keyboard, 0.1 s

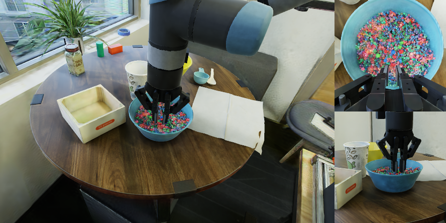R 16 341 361, 0 100 0, 99 0 -12, 15. Camera 417, 7 66 74, 100 -10 0

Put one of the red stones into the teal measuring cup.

> f2
